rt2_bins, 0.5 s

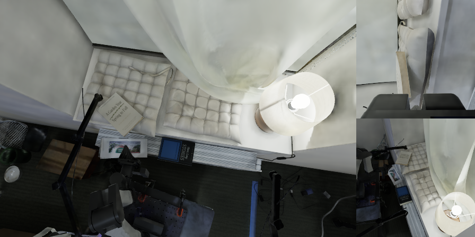R 357 239 74, 95 16 -26, -24 -12 -96, 0. Camera 364 -45 1046, 22 8 -97, 33 -95 0

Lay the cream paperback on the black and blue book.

0 139 134 128 129 124 131 255
